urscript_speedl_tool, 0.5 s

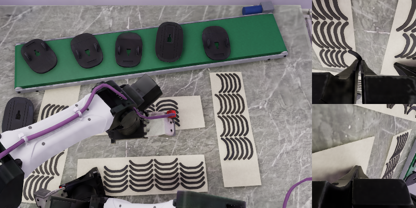R -152 849 161, -33 71 63, -17 -70 70, 0. L -76 788 254, 10 99 9, 6 9 -99, 4. Camera 863, 2 92 39, 100 -2 0

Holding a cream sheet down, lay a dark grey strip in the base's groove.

speedl(in_tool([0.000, 0.000, 0.000, 0.00, 0.00, 0.00]), a=5) # right
rq_move(255) # right
speedl(in_tool([-0.134, -0.003, -0.063, 0.09, -0.04, 0.07]), a=5) # left
rq_move(255) # left
